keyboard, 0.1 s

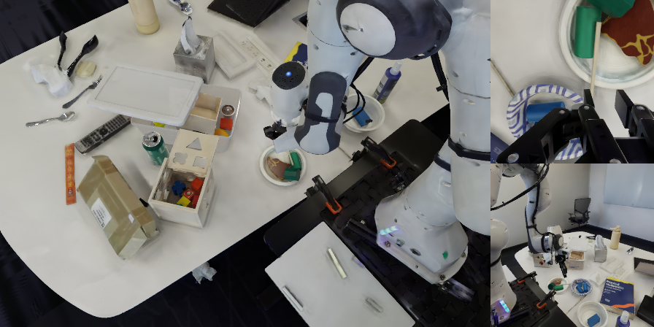R 139 879 543, 12 98 14, -96 15 -22, 28. Camera 978, 1 89 46, 100 -1 0

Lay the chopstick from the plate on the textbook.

-
